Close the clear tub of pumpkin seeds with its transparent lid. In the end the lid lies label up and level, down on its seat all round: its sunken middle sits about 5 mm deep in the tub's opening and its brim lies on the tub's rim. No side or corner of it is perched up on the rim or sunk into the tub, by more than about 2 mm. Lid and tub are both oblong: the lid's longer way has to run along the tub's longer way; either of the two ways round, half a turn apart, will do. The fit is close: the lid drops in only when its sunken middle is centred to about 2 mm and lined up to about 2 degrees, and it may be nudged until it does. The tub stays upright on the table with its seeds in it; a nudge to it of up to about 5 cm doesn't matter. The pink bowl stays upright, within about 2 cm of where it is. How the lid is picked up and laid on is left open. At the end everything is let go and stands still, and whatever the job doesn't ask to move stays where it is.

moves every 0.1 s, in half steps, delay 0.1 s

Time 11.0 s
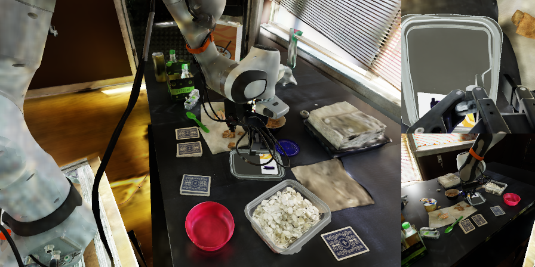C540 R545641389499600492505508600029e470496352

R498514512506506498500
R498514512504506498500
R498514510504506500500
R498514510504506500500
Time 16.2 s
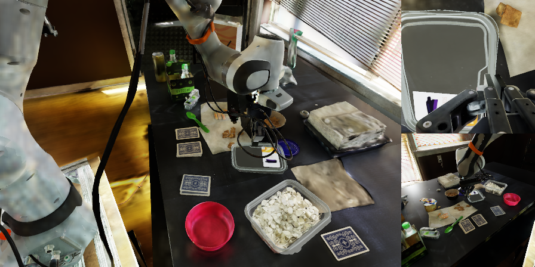C540 R547632392500600495508505600007e467492350

R489388459
R485422454
R483452453
R483466453496496502493
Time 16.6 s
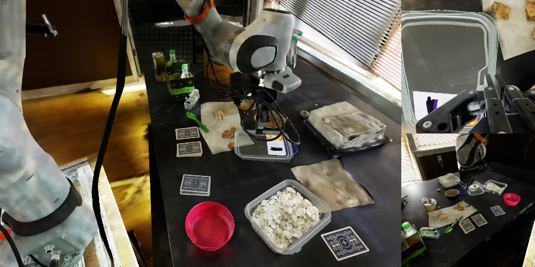C540 R549619391500600495509505599007e463486346

R483470459496494502493
R486468467496494502493
R489464472498494501493
R489464474
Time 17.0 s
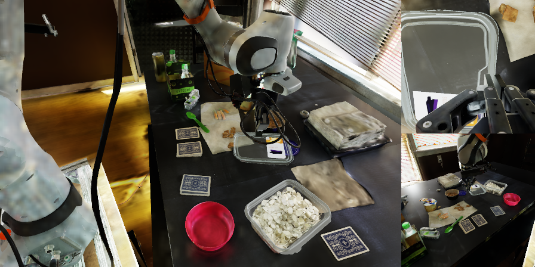C540 R548619388500600495509505599007e462486345

R489464474
R489464474
R489466479
R491472484
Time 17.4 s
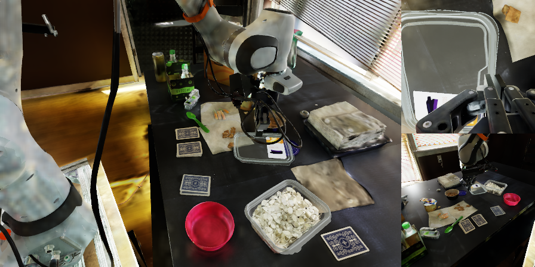C540 R547618387499600495508505600007e461485344

R494482492
R498494496
hold
R503508501
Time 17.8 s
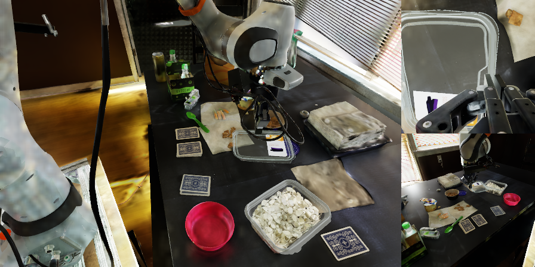C540 R546614385500600494507506600007e459482342

R505508502
R506506504
R506506504
R506506504
R506504504
R507504506
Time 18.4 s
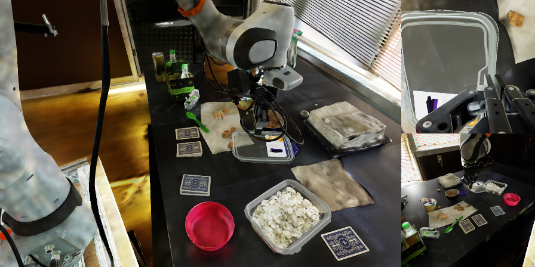C540 R545614385499600494507506600007e459482342

R509502505
R509500505
R506500504
R503500503
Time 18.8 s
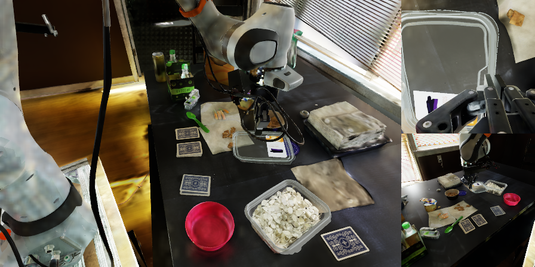C540 R546615385499600494507506600007e459483342

hold
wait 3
R498500486500494500493
R497500471500488500493
R492500430500472500493
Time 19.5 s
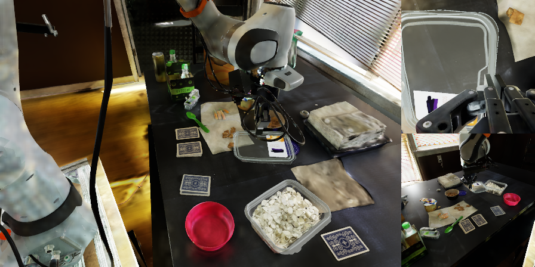C540 R547615385500600494506506600007e459483342

R488500392502458499493
R479496361504448500493
R472490345504442500493
R465488343504438500493
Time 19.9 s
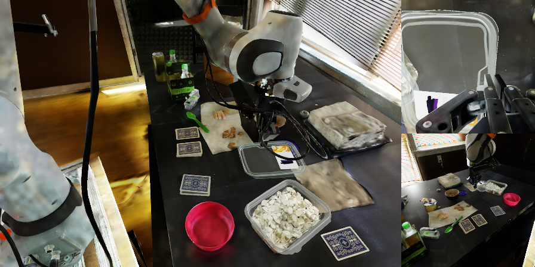C540 R548617371500600494487506599007e460481338

R461490349506436500493
R462494371506442498493
R465500389506450498493
R468500422504466498493
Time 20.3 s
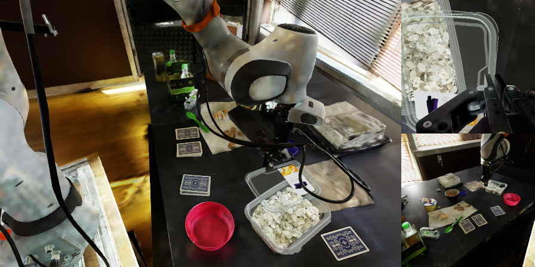C540 R546618348501600495459505591007e457478329

R471498447504478498493
R477494475504488498493
R481490491504492498493
R484488498504494498493
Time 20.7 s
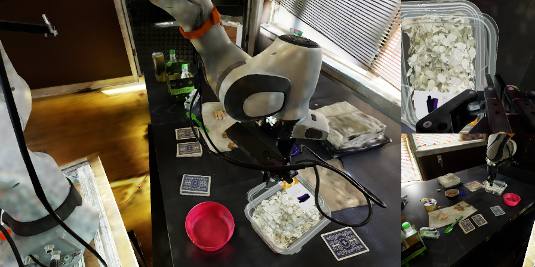C540 R544619340501600495450504586007e456477326

R487488499503496497493
R487488499
R486488497
R486490497
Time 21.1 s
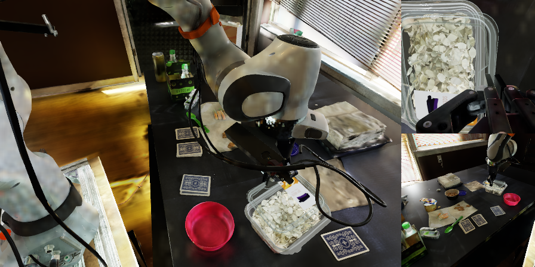C540 R544619340501600496448504586007e456477326

R488492498
R495494498
hold
hold
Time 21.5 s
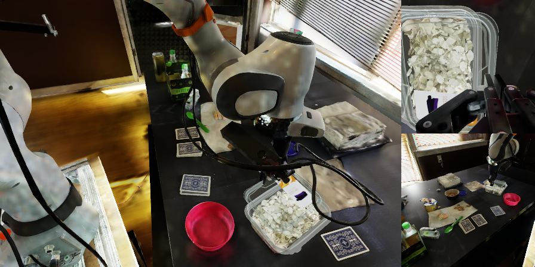C540 R542617340502600496448504585007e454475325

R504504500
R503504501
R503504503
R503504501
R503504501
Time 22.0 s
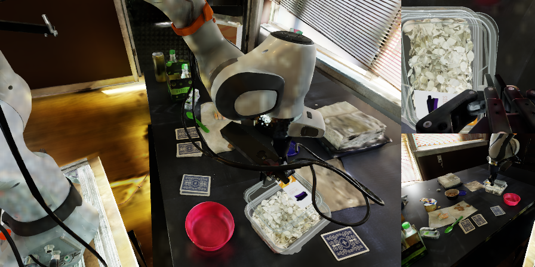C540 R542617339502600497448504585007e453475325

R503504501
R503504501
R503504501
R503504501
R503504501
R503502501
R503500503
R505500502
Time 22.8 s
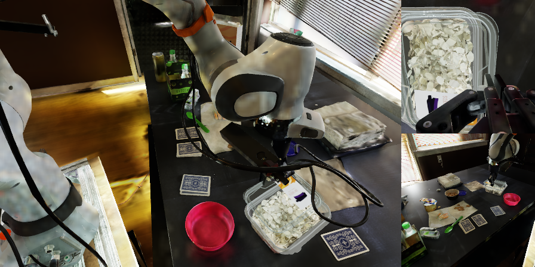C540 R542618339502600497448504585007e454475325

R505498502
hold
hold
hold
hold
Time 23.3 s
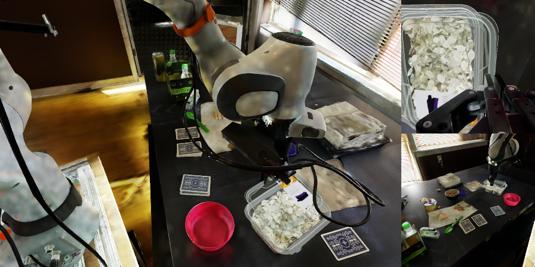C540 R543618339502600497448504585007e454476325

hold
R502506488
R504510479501498502493
R505510476
R506514474
R508516477
R507516480
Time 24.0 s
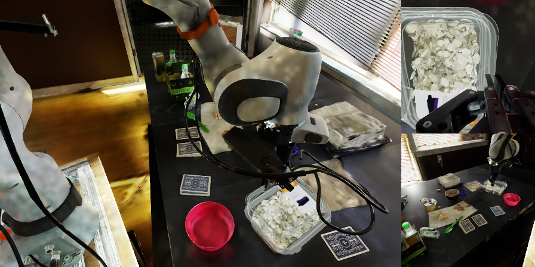C540 R543619337501600497447503585007e455476325

R507512486
R506514489
R505514491
R505516491
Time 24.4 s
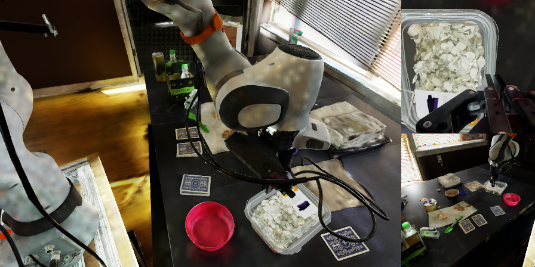C540 R543621335501600497447503585007e457477325

R506518493
R504514494
R501512493
R501510493
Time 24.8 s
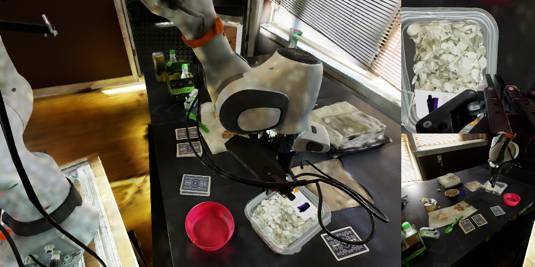C540 R544623335502600497447503585007e458478325

R501508493
R500508494
R500508494
R500508494
R500506496
R498504496
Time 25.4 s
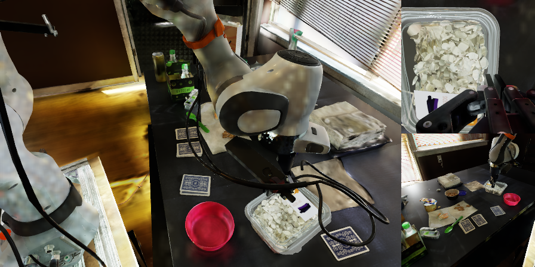C540 R544623335502600497447503585007e459478325

hold
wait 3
R497498499
R497498499500498500522
R497498499500498500522
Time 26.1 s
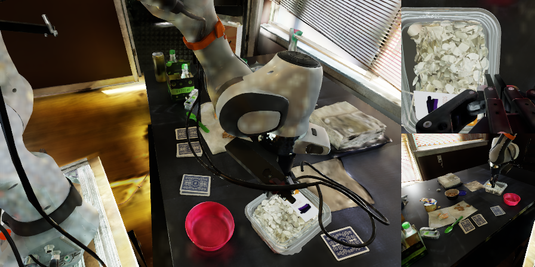C540 R544624335502600497447503585007e459478325

R497498499500498500521
R501496502500500500512
R502492506
R502490506
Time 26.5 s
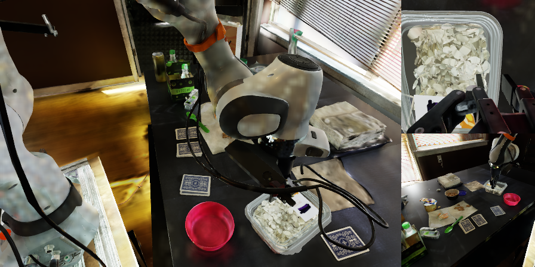C540 R544625334501600497447503584029e460478325

R502490506
R502490506
R502490506
R500492506
R498494505
R497498503
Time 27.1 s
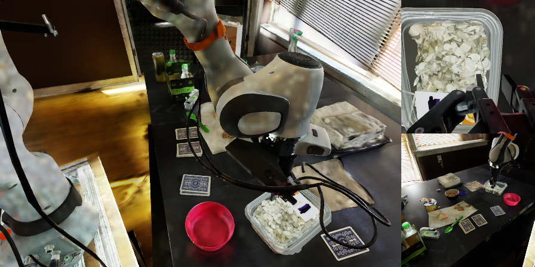C540 R544624334502600497446504584029e459478325

R496488502
R496478500
R495450498
R493426499
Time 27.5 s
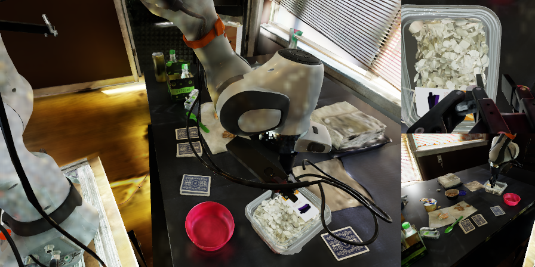C540 R545622335502600497446504584029e457477325

R494414496
R493412494
R494432492
R493452488
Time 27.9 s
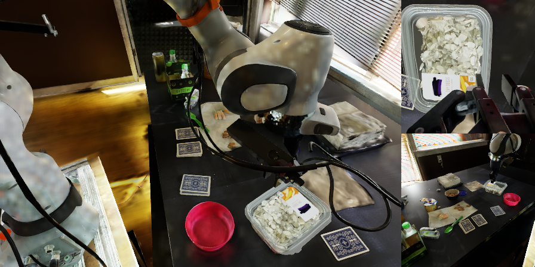C540 R545611336502600499446502584029e451474323

R495476487
R496492484
R496502484494500502500
R496504484494500502500
